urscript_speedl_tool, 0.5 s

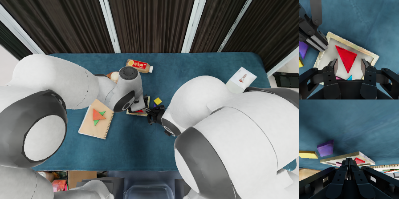R -11 839 304, -62 59 51, -64 0 -77, 1. L -79 836 330, 1 100 -2, -95 0 -33, 46. Camera 867, -1 91 41, 100 1 0

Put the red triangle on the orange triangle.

speedl(in_tool([0.000, 0.000, 0.000, 0.00, 0.00, 0.00]), a=5) # right
rq_move(255) # right
speedl(in_tool([0.000, 0.000, 0.008, 0.00, 0.00, 0.00]), a=5) # left
rq_move(118) # left
